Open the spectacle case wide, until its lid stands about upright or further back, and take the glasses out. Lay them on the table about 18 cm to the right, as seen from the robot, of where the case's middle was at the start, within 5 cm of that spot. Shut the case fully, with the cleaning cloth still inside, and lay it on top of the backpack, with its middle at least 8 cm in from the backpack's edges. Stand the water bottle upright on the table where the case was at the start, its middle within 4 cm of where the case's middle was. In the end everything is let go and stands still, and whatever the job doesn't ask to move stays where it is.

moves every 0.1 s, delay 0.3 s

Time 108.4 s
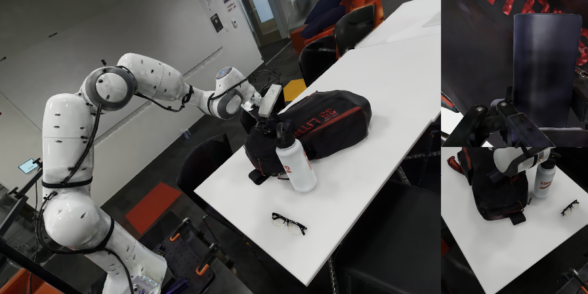C527 R500631479524594524432534435060e407509402

R496507513503500502490
R496507512503499502490
R496506512503499502490
R496503512504500502490
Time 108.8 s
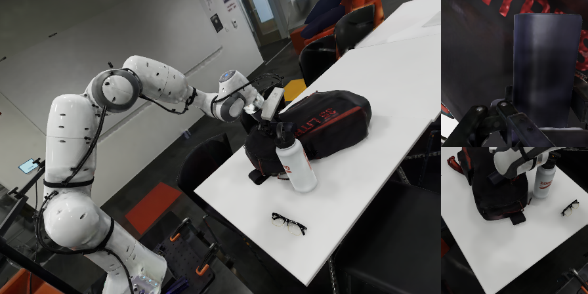C527 R501634479524594524432534435060e409511403

R496502512504500502490
R496501512504500502490
R496500512503500502490
R496500512503500502490
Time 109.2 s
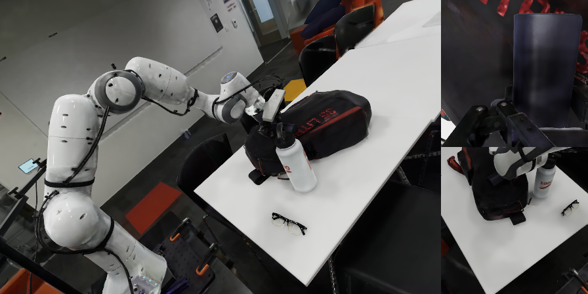C527 R501636480524594524432534435060e410513404

R496500512503500501490
R495500510
R495501508
R496502505
